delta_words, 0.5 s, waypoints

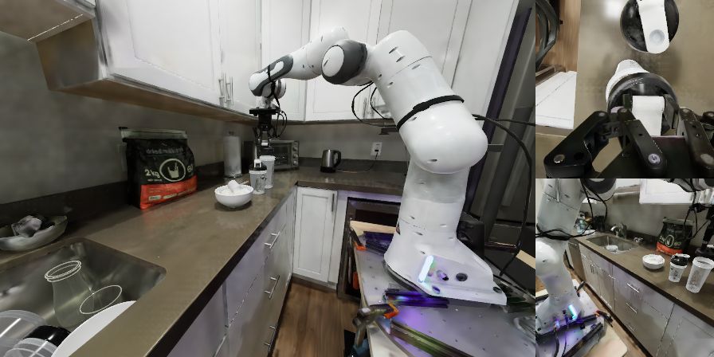R -16 23 960, 0 100 -1, -98 0 21, 41. Camera 284, 0 23 97, 100 -1 0

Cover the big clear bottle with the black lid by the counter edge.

R right 9 down 23 ccw 1 close 40
